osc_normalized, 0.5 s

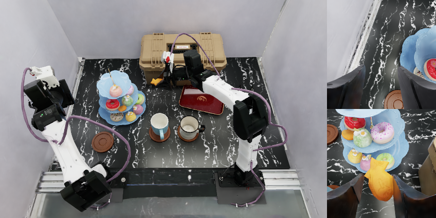R 397 58 219, 13 96 -26, 99 -13 2, 43. L 277 443 286, 84 27 -48, 31 -95 1, 49. Camera -184 20 947, 51 2 -86, -1 -100 -3

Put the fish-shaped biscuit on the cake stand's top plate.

[-0.022, 0.326, 0.185, 0.048, 0.004, 0.103, 0.21, 0.000, 0.000, 0.000, 0.000, 0.000, 0.000, -0.11]
